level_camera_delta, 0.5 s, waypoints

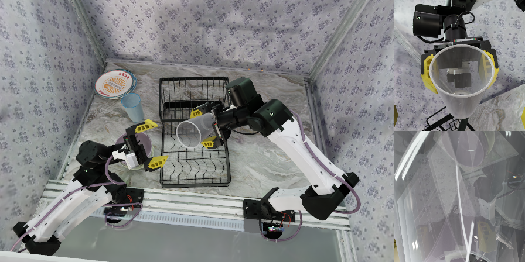R 14 614 355, -81 58 6, 37 58 -72, 77. L -103 607 304, 95 -26 16, 29 66 -70, 92. Camera 947, 1 87 49, 100 -1 0

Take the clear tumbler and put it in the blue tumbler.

R501491493500498502487 L500499500500500499501
